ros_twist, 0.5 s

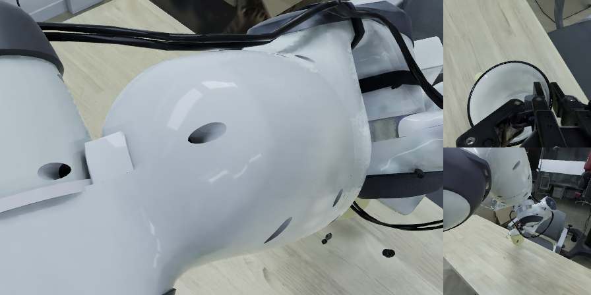R 790 -24 137, 32 57 -76, 89 -46 3, 11. Camera 233 -347 770, 48 51 -72, 73 -69 0

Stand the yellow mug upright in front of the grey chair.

twist: {linear: {x: 0.007, y: -0.025, z: -0.050}, angular: {x: 0.32, y: 0.11, z: -0.34}}
gripper: {position: 0.000}
